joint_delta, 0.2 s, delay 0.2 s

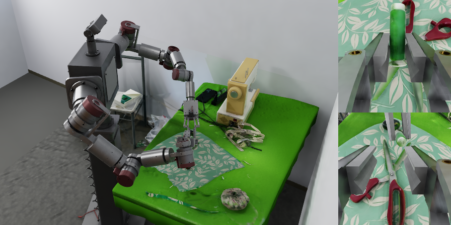R joints 137 -76 -69 -65 56 109 -74, 440 -144 142, 3 81 -59, 100 -3 0, 31. L joints 15 76 -3 -69 -94 33 27, 458 -47 93, 10 -74 -66, -100 -7 -7, 16. Camera 490 -1560 1284, -9 82 -56, 99 10 0

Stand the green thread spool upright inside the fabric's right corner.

R500500500500500500500501 L518551447577416522628484
